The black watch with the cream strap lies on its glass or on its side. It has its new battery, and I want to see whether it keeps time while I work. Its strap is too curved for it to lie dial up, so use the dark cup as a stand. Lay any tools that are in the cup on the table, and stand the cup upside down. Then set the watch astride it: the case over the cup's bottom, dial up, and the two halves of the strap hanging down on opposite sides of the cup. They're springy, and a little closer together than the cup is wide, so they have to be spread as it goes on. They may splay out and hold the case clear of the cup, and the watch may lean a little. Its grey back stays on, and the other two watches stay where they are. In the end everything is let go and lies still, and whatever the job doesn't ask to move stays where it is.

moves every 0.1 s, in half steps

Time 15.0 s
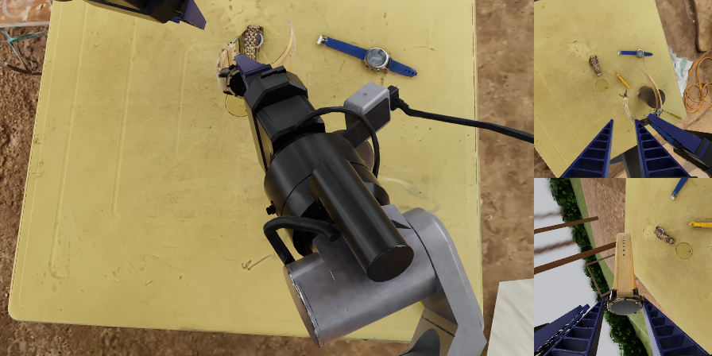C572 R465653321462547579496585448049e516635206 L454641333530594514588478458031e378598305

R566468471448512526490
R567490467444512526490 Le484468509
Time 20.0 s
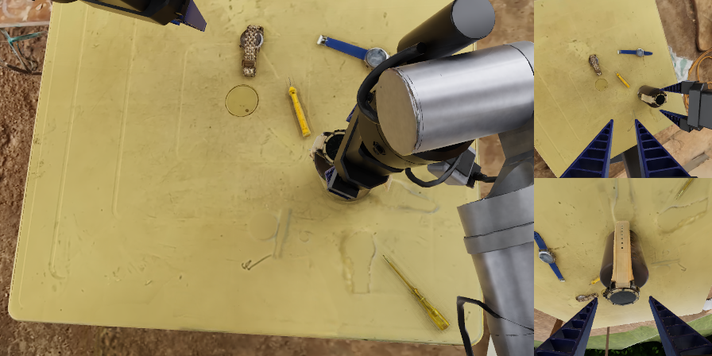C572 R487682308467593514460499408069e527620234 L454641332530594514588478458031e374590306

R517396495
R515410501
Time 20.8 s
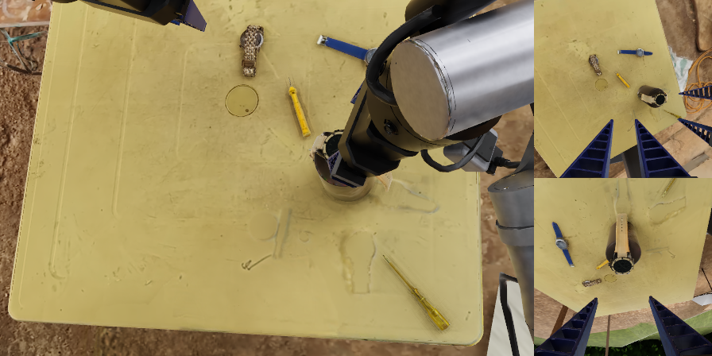C572 R489666307467593514460500408069e531616235 L454641332530594514588478458031e374590306

hold
hold
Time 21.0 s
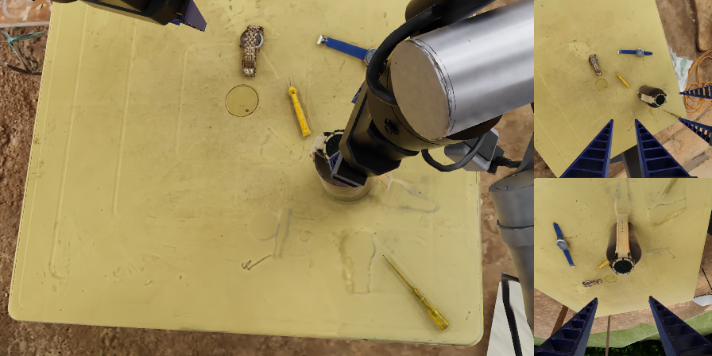C572 R490666307467593514460500408069e532616235 L454641332530594514588478458031e374590306

hold
hold
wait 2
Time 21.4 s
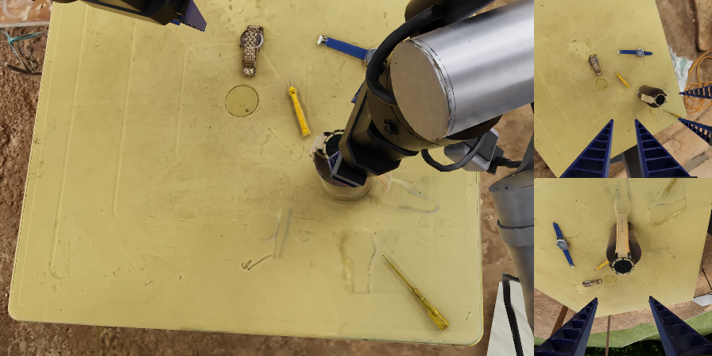C572 R490666307467593514460500408069e532616235 L454641332530594514588478458031e374590306

hold
hold
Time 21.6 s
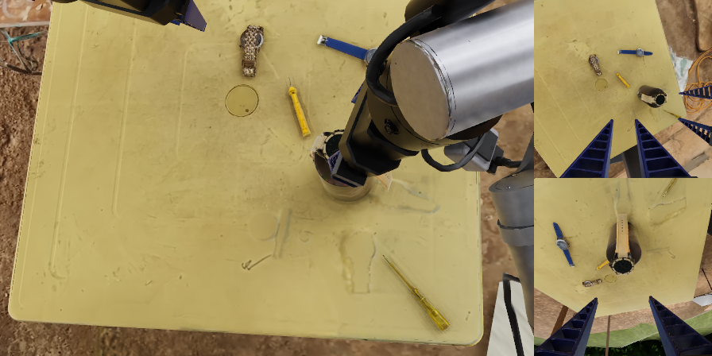C572 R490666307467593514460500408069e532616235 L454641332530594514588478458031e374590306

hold
hold
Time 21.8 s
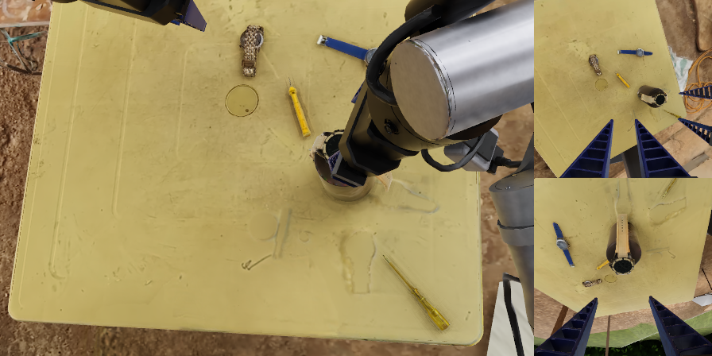C572 R490666307467593514460500408069e532616235 L454641332530594514588478458031e374590306

done
